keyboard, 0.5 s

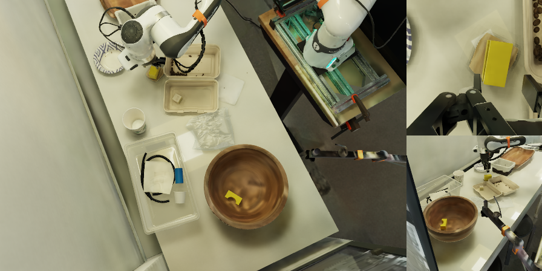R -209 1192 600, 1 98 17, 99 2 -15, 49. Camera 1296, 0 97 25, 100 0 0

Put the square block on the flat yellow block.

> d37 r4 s41 k5 q32 l2 z11
